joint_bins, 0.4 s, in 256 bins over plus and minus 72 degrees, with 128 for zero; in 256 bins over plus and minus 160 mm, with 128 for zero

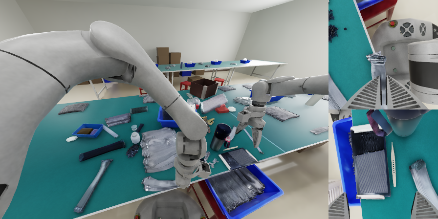R joints 66 -61 -144 -72 19 10 77, 452 -495 115, -21 -4 -98, 96 17 -21, 119. L joints -63 -5 123 -119 -125 46 22, 229 -49 43, 0 0 -100, -100 9 0, 9. Base. Camera 52 26 628, 82 2 -57, 2 -100 -1

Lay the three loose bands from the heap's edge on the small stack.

128 128 128 128 128 128 128 253 129 128 128 129 129 128 128 0 128 128 128
